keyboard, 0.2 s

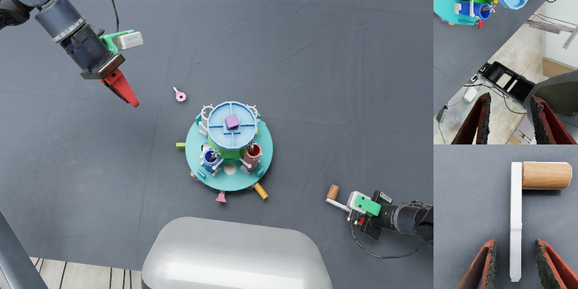R 351 1010 97, -44 87 21, 43 0 90, 30. L -159 663 263, 53 66 -53, 57 -74 -35, 31. Camera 1027, 0 96 26, 100 0 0

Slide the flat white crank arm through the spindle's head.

R> x1
